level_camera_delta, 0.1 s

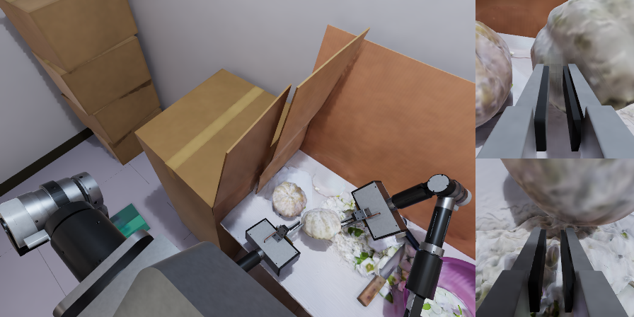R 353 791 281, -49 87 -3, -23 -10 97, 8. L 199 790 275, 80 17 58, 60 -21 -77, 7. Camera 882, 0 83 56, 100 0 0

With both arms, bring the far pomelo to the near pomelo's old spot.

R485505482490497502501 L490509471496504511501
